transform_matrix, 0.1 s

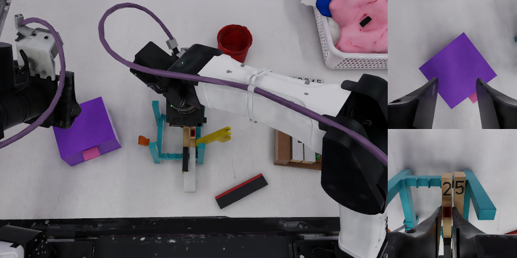R 286 15 78, 37 -2 -93, -2 -100 1, 13. L 279 254 169, 67 -17 -72, -25 -97 0, 50. Camera -3 6 699, 40 -1 -92, -1 -100 1
right matrix: 0.930 -0.019 0.367 0.286 -0.014 -1.000 -0.018 0.015 0.367 0.012 -0.930 0.078; gripper: 0.013
left matrix: 0.698 -0.246 0.672 0.279 -0.177 -0.969 -0.171 0.254 0.694 0.001 -0.720 0.169; gripper: 0.050

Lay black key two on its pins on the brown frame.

right matrix: 0.931 -0.021 0.365 0.285 -0.019 -1.000 -0.011 0.016 0.365 0.003 -0.931 0.096; gripper: 0.000
left matrix: 0.699 -0.245 0.672 0.279 -0.176 -0.970 -0.170 0.254 0.693 0.000 -0.721 0.169
